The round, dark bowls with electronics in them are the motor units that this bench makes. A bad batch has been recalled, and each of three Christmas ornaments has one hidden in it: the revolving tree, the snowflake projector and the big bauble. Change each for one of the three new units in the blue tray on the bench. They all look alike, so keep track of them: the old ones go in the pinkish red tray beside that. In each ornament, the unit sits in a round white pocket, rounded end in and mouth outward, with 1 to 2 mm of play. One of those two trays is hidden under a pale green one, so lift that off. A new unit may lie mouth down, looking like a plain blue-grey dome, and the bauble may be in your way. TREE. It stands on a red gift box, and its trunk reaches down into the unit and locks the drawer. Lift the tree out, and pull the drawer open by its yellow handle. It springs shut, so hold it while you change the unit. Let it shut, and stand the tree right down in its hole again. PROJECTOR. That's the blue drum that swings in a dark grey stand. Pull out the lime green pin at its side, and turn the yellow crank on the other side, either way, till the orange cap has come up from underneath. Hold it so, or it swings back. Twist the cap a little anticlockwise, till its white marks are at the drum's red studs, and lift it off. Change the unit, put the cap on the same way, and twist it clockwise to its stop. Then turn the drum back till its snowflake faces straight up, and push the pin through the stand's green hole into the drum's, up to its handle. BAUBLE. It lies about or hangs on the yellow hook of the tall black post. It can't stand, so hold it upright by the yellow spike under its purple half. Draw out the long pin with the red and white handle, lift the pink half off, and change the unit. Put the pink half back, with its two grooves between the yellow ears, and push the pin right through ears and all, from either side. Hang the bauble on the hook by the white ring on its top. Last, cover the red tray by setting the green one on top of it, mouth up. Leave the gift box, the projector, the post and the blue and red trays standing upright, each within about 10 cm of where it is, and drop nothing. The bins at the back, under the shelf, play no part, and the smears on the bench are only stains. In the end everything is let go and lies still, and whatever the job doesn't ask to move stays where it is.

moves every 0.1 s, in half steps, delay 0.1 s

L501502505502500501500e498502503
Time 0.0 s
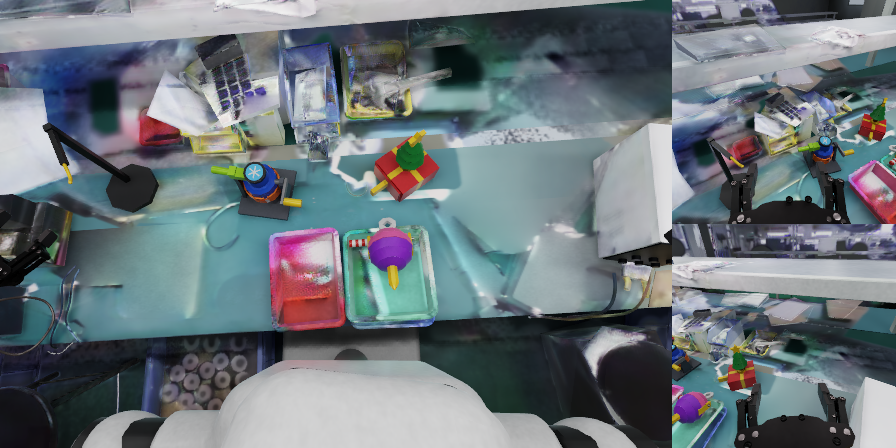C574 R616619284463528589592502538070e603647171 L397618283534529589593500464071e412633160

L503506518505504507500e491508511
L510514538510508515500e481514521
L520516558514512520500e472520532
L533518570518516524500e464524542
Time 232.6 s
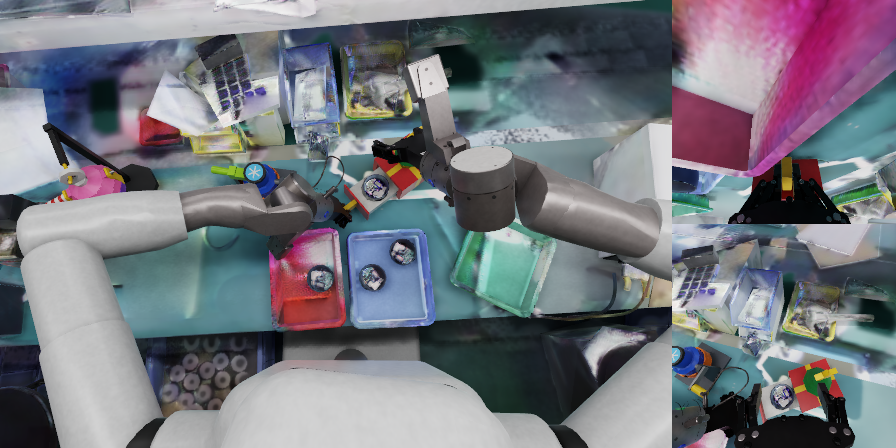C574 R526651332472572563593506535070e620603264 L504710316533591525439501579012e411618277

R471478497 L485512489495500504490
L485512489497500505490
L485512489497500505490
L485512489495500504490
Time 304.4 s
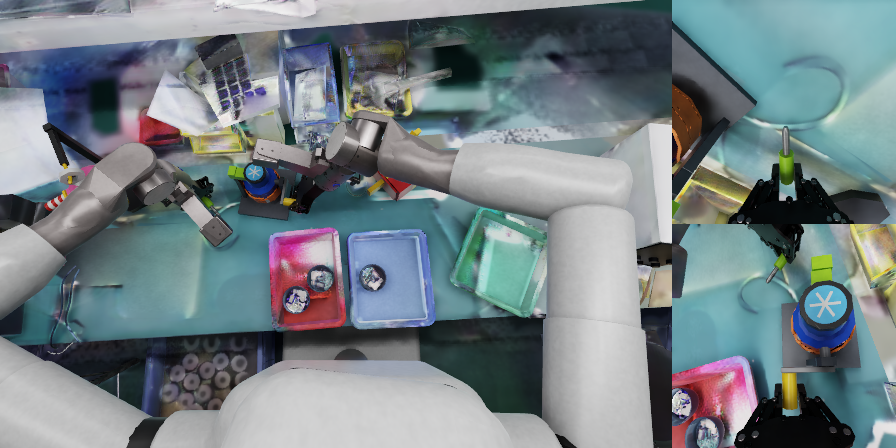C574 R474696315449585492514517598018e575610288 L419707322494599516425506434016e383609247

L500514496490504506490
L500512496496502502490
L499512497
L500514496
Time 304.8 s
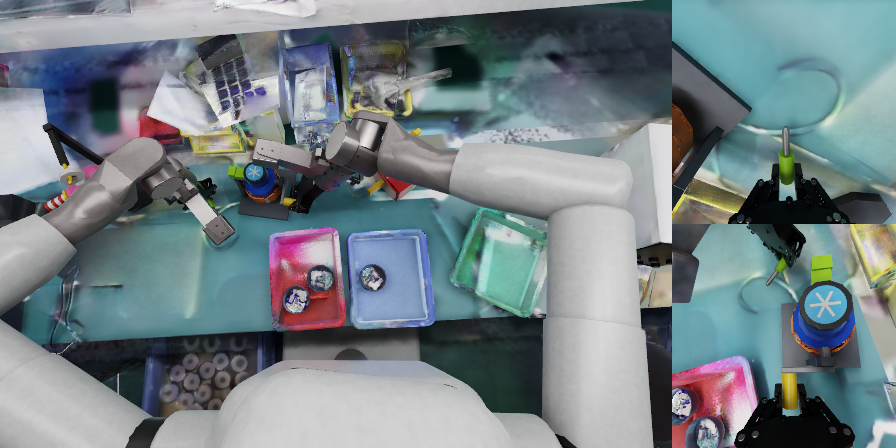C574 R474696315449585492514517598018e575610288 L419709322492599512424501435016e385609251

L499512497e504492509
L498510499e506490510
L497506501
L500508500
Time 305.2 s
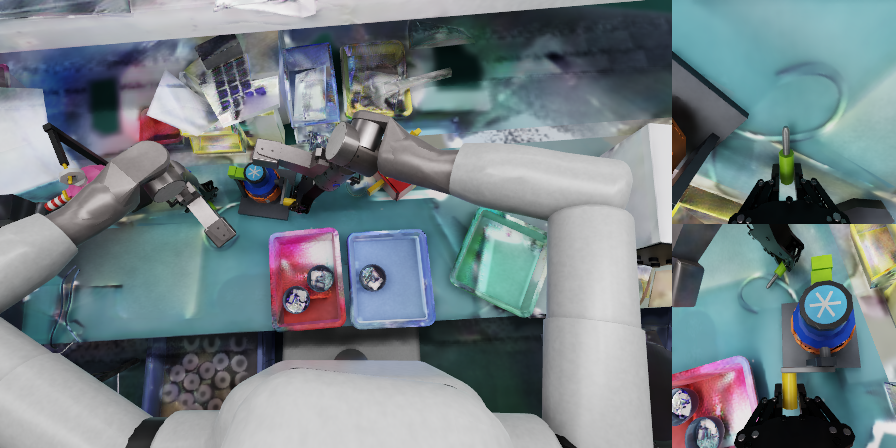C574 R474696315449585492514517598018e575610288 L419711321492599512424501435016e386609252

L500508500
L498510499
L498510499
L499510497
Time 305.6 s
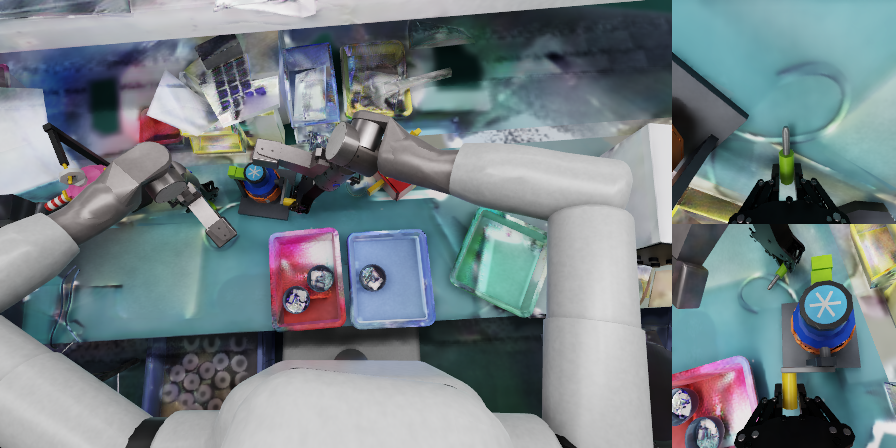C574 R474696315449585492514517598018e575610288 L419712322492599512424501435016e386609252

L499510497
L499510497
L498508499
L498506499497500501516
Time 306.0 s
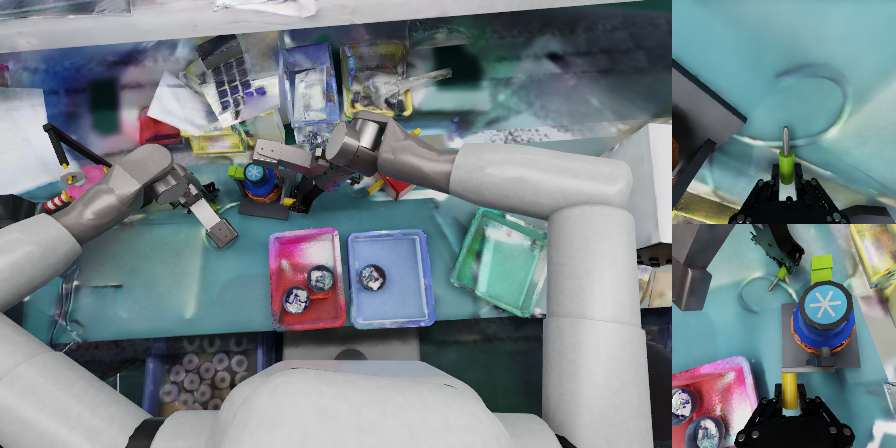C574 R474696315449585492514517598018e575610288 L419714321492599512424501435016e386609253

L500504500497500501516
L501502498500502500512
L500502496
L499502495
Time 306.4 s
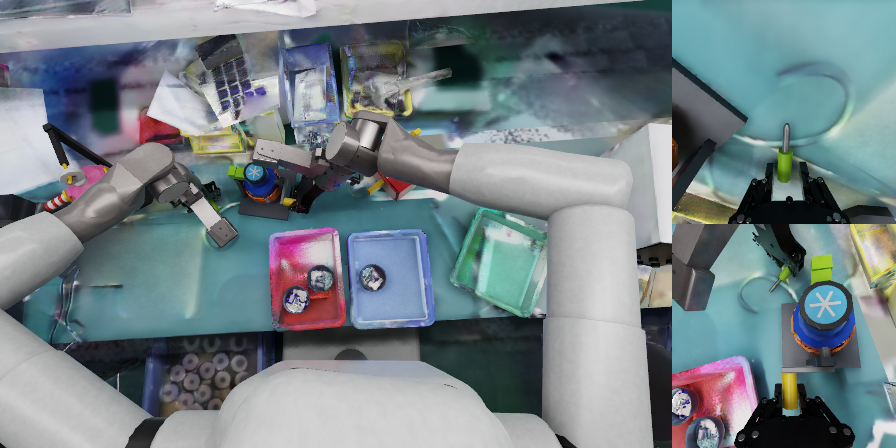C574 R474696315449585492514517598018e575610288 L419714322492599512424501435030e387609253

hold
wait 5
R500492500
R500484500
R500484500
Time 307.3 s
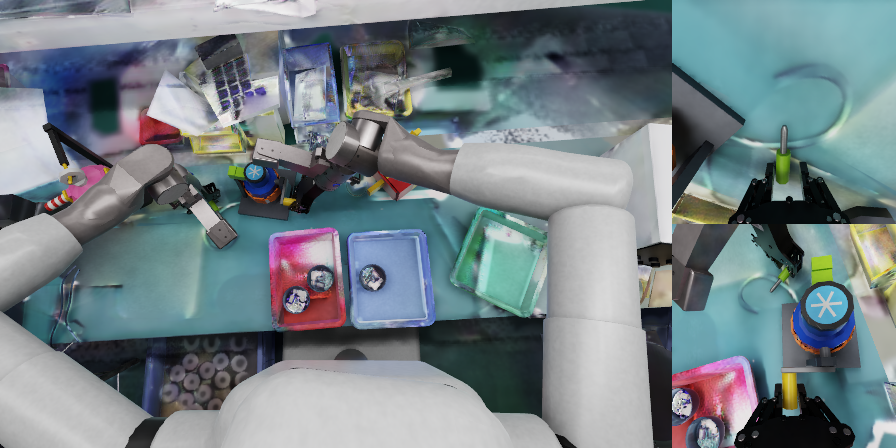C574 R474695315448585492514518597018e575609288 L419715321492599512424501436030e386609253

R501484503
R501480505
R501482505
R500482507
